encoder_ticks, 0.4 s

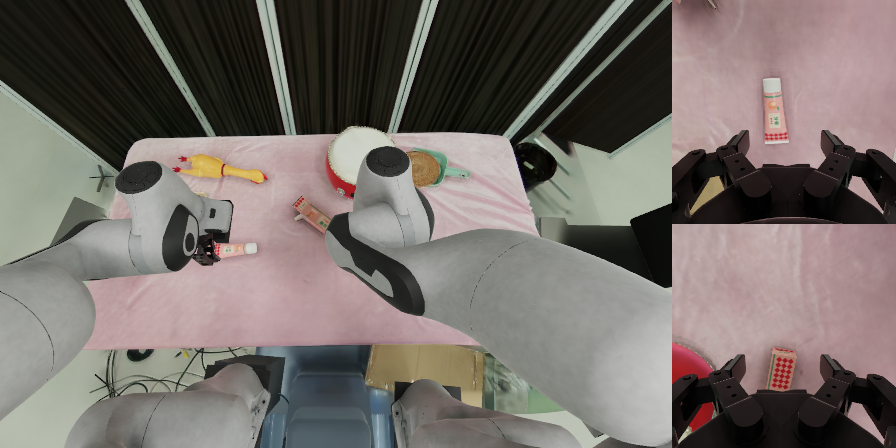R joints 5 -1 20 -144 2 142 91, 417 -58 143, -2 1 -100, -92 39 2, 80. L joints 6 -16 6 -161 3 144 49, 360 323 143, -1 0 -100, -100 -9 1, 79. Camera 154 6 857, 37 2 -93, 8 -100 1
2100,2033,2275,411,2068,3663,3086,80,2118,1863,2117,220,2080,3687,2611,79

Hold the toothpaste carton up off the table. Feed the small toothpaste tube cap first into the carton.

2117,2125,2286,470,2009,3692,3209,80,2125,1932,2133,229,2077,3749,2621,79
